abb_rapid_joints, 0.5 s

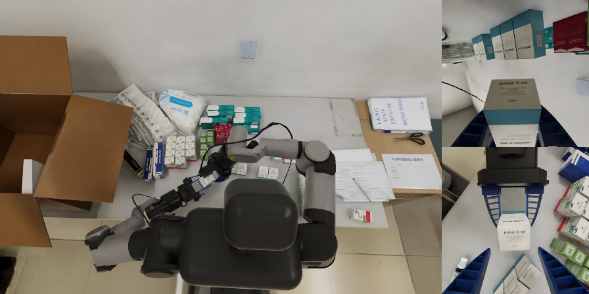R joints -89 -33 71 -97 88 -68 46, 298 103 215, -12 37 -92, 82 56 12, 64. L joints 8 64 -41 -105 10 -34 -102, 284 139 141, 58 -80 -17, 82 56 12, 50. Camera -16 45 1218, 41 2 -91, 3 -100 -1
T_ROB_R: MoveAbsJ [-88.8,-32.6,70.7,-97.2,87.8,-68.4,46.4], vmax, fine, tool0;
T_ROB_R: g_MoveTo 63.8;
T_ROB_L: MoveAbsJ [8.3,64.3,-41.4,-104.7,9.9,-34.2,-102.4], vmax, fine, tool0;
T_ROB_L: g_MoveTo 49.8;

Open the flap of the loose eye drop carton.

T_ROB_R: MoveAbsJ [-89.7,-28.8,72.1,-96.5,89.9,-67.7,49.5], vmax, fine, tool0;
T_ROB_L: g_MoveTo 42.4;
